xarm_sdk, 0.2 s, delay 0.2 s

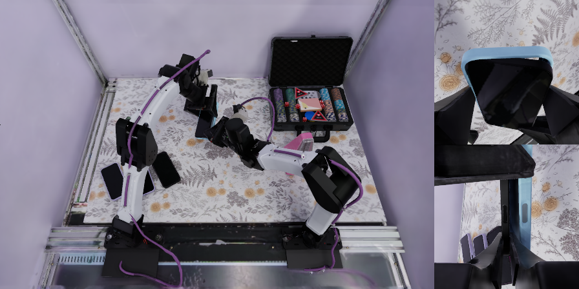R 350 52 152, 75 54 -38, 10 -66 -74, 8. L 435 57 155, 19 -50 -85, -32 -84 43, 75. Camera -171 6 965, 50 1 -87, 1 -100 -1
right.set_servo_cartesian([350.2, 51.9, 152.0, -117.1, -33.7, -38.5])
right.set_gripper_position(76)
left.set_servo_cartesian([434.6, 57.2, 155.1, 153.2, -18.7, -11.8])
left.set_gripper_position(733)

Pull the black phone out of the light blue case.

right.set_servo_cartesian([339.4, 53.2, 164.9, -124.2, -36.6, -37.5])
right.set_gripper_position(0)
left.set_servo_cartesian([433.3, 50.1, 145.5, 152.7, -18.1, -12.5])
left.set_gripper_position(328)
